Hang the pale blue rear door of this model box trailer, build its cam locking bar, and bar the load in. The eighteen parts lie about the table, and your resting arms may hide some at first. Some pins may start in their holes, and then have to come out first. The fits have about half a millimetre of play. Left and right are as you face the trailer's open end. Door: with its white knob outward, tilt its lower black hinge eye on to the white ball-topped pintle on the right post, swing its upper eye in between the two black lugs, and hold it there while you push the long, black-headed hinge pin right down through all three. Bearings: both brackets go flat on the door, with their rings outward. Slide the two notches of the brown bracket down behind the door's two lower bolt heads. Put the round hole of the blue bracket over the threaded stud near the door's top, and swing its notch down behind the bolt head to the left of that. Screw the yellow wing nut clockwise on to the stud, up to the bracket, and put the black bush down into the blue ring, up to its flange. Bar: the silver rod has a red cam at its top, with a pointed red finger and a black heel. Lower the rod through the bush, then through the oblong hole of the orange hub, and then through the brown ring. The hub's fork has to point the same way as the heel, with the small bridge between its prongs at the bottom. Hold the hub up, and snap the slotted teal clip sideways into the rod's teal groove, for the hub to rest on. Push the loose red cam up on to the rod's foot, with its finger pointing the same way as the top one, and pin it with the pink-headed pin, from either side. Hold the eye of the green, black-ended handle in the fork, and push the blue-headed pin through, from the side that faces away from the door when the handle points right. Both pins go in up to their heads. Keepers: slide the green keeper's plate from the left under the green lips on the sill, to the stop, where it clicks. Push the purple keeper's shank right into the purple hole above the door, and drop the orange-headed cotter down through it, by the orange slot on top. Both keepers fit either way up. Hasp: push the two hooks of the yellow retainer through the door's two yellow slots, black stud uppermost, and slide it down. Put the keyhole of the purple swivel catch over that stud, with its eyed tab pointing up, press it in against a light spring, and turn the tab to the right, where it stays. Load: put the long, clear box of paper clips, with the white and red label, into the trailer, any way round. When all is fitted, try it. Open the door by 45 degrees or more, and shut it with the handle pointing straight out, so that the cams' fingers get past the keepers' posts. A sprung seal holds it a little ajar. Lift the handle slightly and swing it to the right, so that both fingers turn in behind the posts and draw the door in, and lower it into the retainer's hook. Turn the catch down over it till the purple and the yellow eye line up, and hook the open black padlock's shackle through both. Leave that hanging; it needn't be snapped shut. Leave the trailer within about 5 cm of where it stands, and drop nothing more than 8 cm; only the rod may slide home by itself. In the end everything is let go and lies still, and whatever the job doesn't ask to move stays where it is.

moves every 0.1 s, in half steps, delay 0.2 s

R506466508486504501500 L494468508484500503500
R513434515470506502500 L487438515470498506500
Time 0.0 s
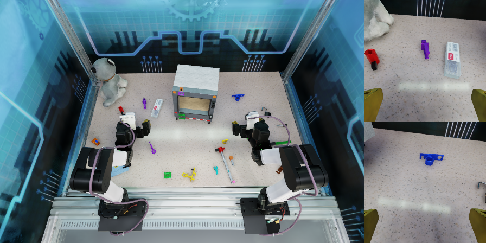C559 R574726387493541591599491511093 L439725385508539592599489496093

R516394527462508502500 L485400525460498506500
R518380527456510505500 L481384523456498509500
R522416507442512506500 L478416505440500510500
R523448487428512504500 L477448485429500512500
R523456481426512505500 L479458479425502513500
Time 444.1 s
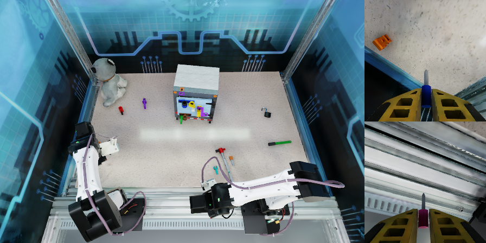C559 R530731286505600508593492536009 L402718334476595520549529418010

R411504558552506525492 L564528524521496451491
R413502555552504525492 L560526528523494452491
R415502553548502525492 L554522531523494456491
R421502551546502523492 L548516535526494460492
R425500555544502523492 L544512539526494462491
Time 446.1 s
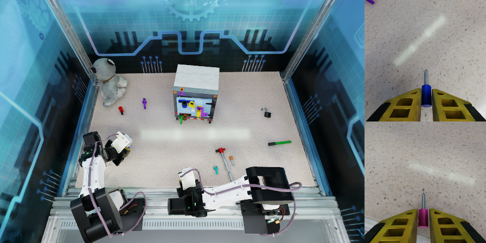C559 R500734319481563575596496528009 L433727350540573555572511432010

R493502587527502508492 L532510570520502473491
R496500590525502511492 L533510578522502473491
R500500598523502511492 L532510590522502475491
R500494600523502513492 L530510598522502475491
R495492576519500513492 L521502579523502481491
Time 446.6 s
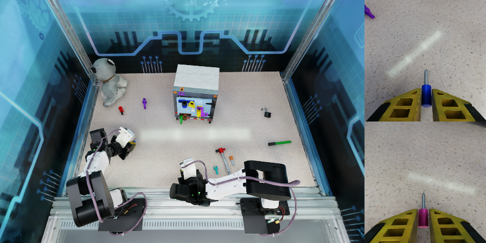C559 R502736331480557580596495527009 L438730359549566558574504433010

R493494575517498513492 L515494587523504483491
R493498575515496513492 L512484599527506486491
R497502578513498511492 L514488601523506487491
R495500556511498509492 L515492587521506489492
R486496529509496509492 L512494573519506489492
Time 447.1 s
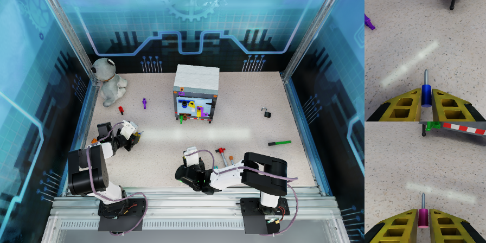C559 R505736348481549585597497524009 L441735374555558560574499433010

R485498511508494507492 L512496563517506491492
R489502509506496508492 L511498553515506491491
R492504506506498506492 L511498543516506493491
R494506506504498506492 L510500537514506493491
R492502506504500506492 L510500533514506493492
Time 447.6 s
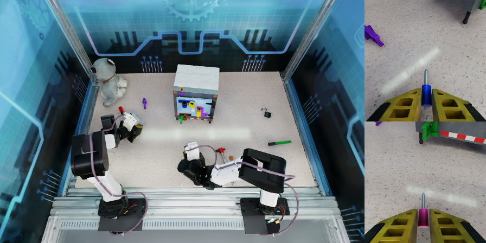C559 R504735351479547585597498525009 L443736384558554562574498433010

R492496506504500508492 L510500531512508493491
R490488507505500510492 L510502529512508493491
R494488506502502508492 L508502530512506495492
R498492504 L509504523510506495492
R500496504 L509504517510506495491
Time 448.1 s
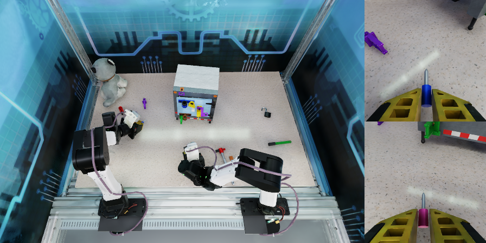C559 R503736351477546586596499527009 L443736389559552562573498432010

R500496502 L507502514510506495492
L505504512510506497491
L505504510510506497492
L505504510510506497492
L505502510510504497492
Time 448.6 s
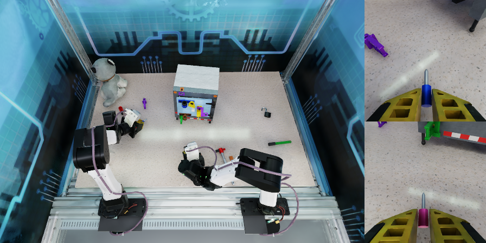C559 R503736351477546586596499526009 L444736390560551562573497432010

L503494510510504499492
L500490508510502499492
L500494504
hold
L498504498
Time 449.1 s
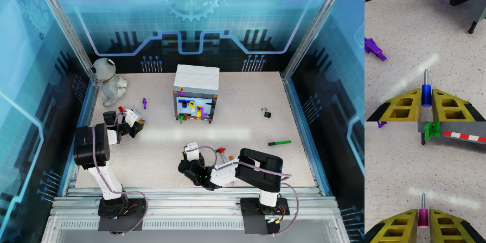C559 R503736351477546586597500526009 L444736391562548562571499430010

R498496502 L498506496
R498496502 L498508496
R498496502 L500506496
R498496502 L500506496
L500504496
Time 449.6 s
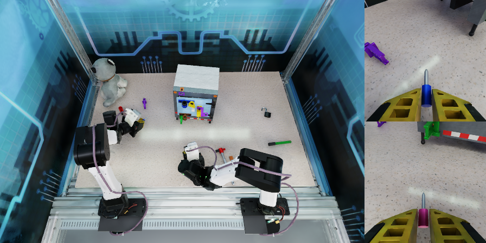C559 R503736351477546586597500526009 L444736391562547563571501430010

L500504496
L500504496
L500504496
R502512500 L500516496
R502522500 L500526496
R502526500 L500532496
R502532500 L500528498
R502532500 L498518502
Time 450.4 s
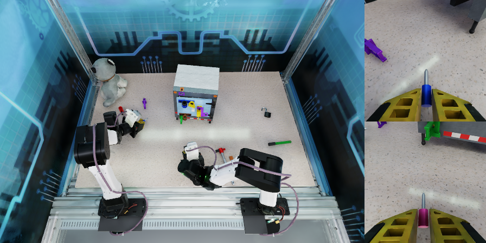C559 R503736352477546586597500526009 L445738391562548562571499430010

R502530500 L498512504
R504530500 L498512504
R504528500 L498514502
R506528500 L498514502
R506524498 L498508502
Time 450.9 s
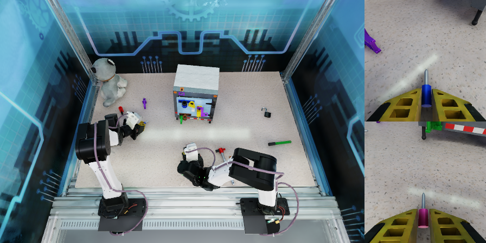C559 R502740352477546586597500526009 L445742391562548562571498430010

R506520498
R508518498
R508518498
R510518497
R510518497
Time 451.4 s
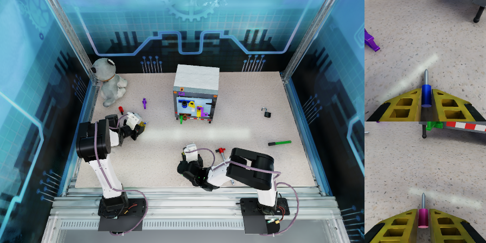C559 R502741352477545586597501526009 L445744391562548562571499430010

R510516497
R510512497
R506506498
R504504498
hold
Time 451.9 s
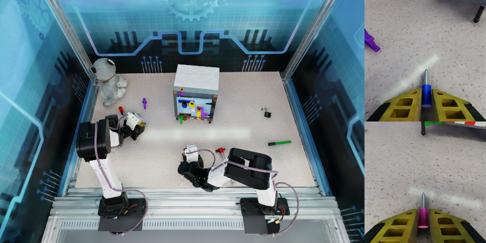C559 R503743352477546586597500526009 L445744391562547563571500430010

hold
R502502500500500498518 L500502500498500500518
R502500500500500500518 L500502500498500500518
R500500500500500500514 L500502500498500500514
hold
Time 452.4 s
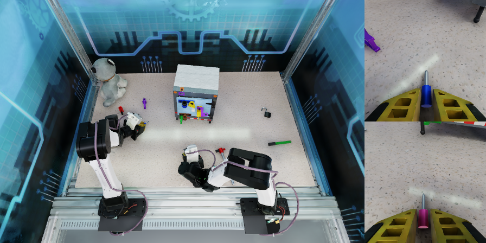C559 R503743352477546586597500525025 L445744391562547563571500430026

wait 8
R505480478500498498500 L481480485500498500500
R511458455 L464458470498496500500
R531450450485498491506 L453450459498482500519
R543446455471500490506 L449446453502470502519
R556462471459502482500 L461456458506462502510
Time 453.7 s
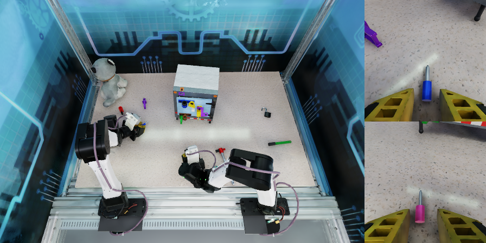C559 R504740348477547585596498527028 L440742388560549563574497433035

R561490474450500475500 L466468472506454502500
R559504474444498471500 L457466487510446501500
R558504470442496471500 L452456497516442503500
R556498467440494476500 L446448503520440505500
R556492465441494478500 L450444505522442505500
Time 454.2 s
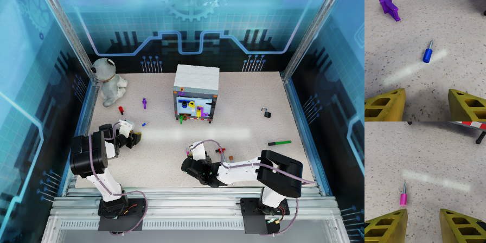C559 R514735346486567573597493525031 L434742378541554573589493454044

R556488461441494478500 L450444503522442505500
R556486459441494478500 L448444501522440505500
R557484456440492476500 L446444497522438505500
R559482456438492476500 L446444497522438505500
R559480456439492478500 L443446493522438505500
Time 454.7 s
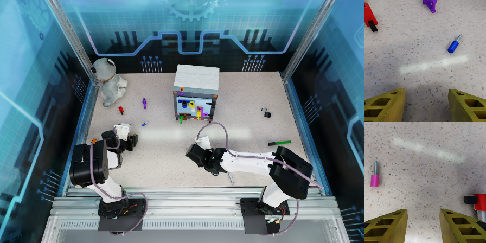C559 R524734345498587550596487525031 L428741373515556582599496485044

R559482456437492480500 L441446492522436505500
R562486462435494482500 L441448488522436503500
R564490468431494484500 L441448486522434503500
R561488480431498490500 L441454482520434503500
R555484487432500498500 L440460476516434501500
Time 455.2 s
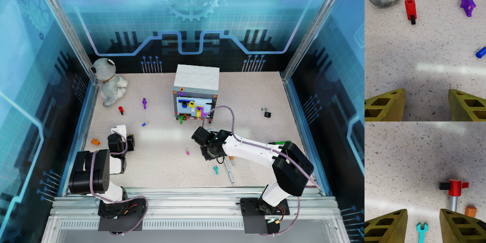C559 R533731346506596526595486527031 L423739371489554583599500514044

R550484491432502504500 L440468468514432501500
R546486491430502508500 L440468466512432501500
R532508474442500508500 L442468467512432501500
R517528455456496507500 L440462472514434503500
R504518442466494506500 L442458473516434503500
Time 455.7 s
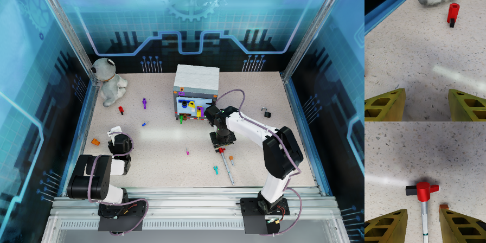C559 R544731354509600495597493523031 L416738366460553575589502546044

R497508444474494506500 L444458471516434503500
R495500454478496505500 L446462469514434503500
R497498456480496503500 L448464465514434505500
R497498458480498503500 L446472463512436505500
R497498458480498503500 L448482461508440507500
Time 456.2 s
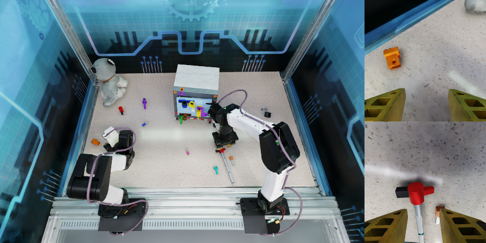C559 R546735353507599487597496524031 L407734361435552556565500576044

R500496460482498501500 L454488463504450508500
R502496468486498499500 L460492472504464508500
R503496476490498499500 L463492482506476508500
R503498486494500498500 L465494490506482508500
R504498494 L468492496507486510500
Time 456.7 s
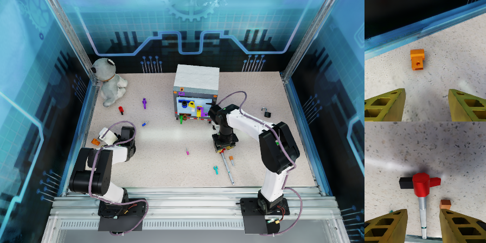C559 R545734349506598481597499525031 L403735358424551540547500588044

L472490504509490509500
L472486508513490509500
L472486508511492509500
R500500504 L478484505511494509500
R500500504 L484482503508494507500
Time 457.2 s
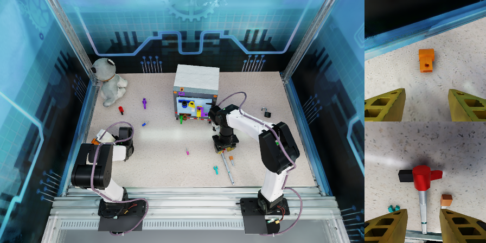C559 R546734347506597478597499525031 L399738357422552536542501591044

R500500504 L488482503506496508500
R500500504 L488482499506496508500
R500500504 L488482499506496508500
L488484499506496508500
L488486497504496508500
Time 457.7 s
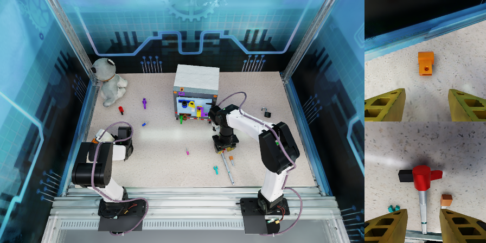C559 R546734347506597478597499525031 L398737358422551536542500591044

L490488495502496506500
L494492494
L498494496
L500496498
hold
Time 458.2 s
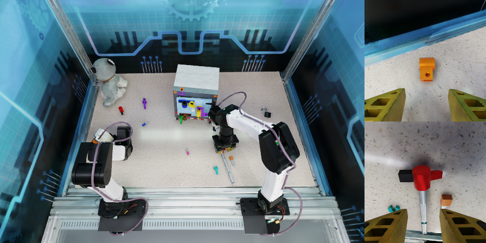C559 R546734347506597478597499525031 L397736358420548536541500591044

hold
hold
R498516498 L488512507
R498530496 L479522513
R498540494 L473530518
R496538496 L479538519
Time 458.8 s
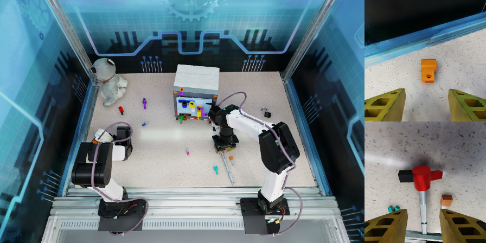C559 R546735347506597478597499525031 L395736358419546535539499592044

R494534500 L485536521500506496500
R494528502 L489530523502506496500
R494524502 L491528521502506496500
R494518502 L497524518500506496500
R494518500 L497522518500506494500
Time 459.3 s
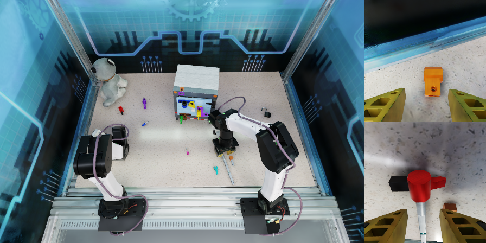C559 R547740346507597478597499526031 L390739359417545533537500593044

R496520498 L495522518500506494500
R496524496 L491524519498506494500
R496522496 L493524518498508494500
R496516498 L499520520500508494500
R496510500 L503516520500508494500
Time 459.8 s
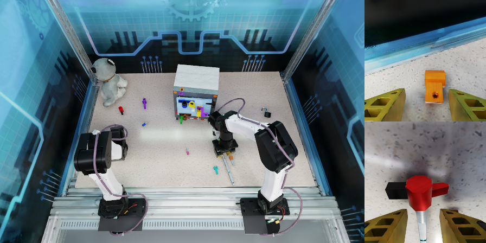C559 R547743346506597478597500526031 L388741360417545533537500593044

R496508500 L505516518500508494500
R496508500 L505516516500506494500
R496508500 L505516516500506494500
R498506498 L505514514500504496500
R498504498 L503506514
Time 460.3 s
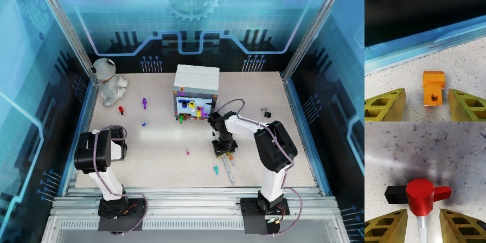C559 R546744346506597478597500526031 L388742360418546534538500592044

L501498512
L500496508
hold
hold
hold
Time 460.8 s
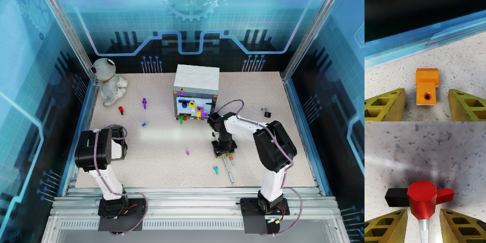C559 R546744346506597479597499525031 L388743362419547536540499592044

R500500500500498500469 L500500500500500500460
R500500500500498500469 L500500500500500500460
R500500500500498500488 L500500498500500500477
R500500500500498500489 L500500498500500500482
R500500500500498500489 L500500498500500500482
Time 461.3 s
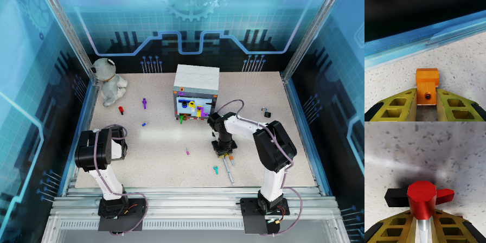C559 R546744346506597479597499525012 L388743362419547536540499592019

L500500500500500500482
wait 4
R500470500500500502490 L506472500500502498490
R498440500502498504490 L512444501502506496490
R486414501513496509490 L526438502505512488490
R472390506523492517490 L538444506509518479490
R466386506529492520490 L540472502503520476490
R463386510533492522490 L546492497500522472490
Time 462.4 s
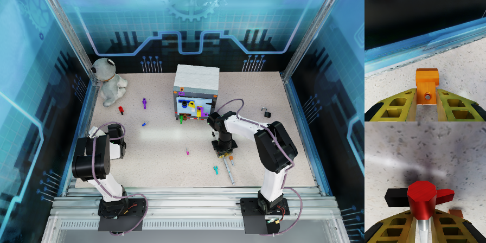C559 R545741345506598480596500527012 L389736363421547540542494590019

R461390510534492524490 L552496495502524468490
R467404510529492520490 L548496495504522470490
R463398518534494524490 L552496493506524468490
R461394524536494524490 L556502491504524466490
R462398526536494524490 L553506489502524468490
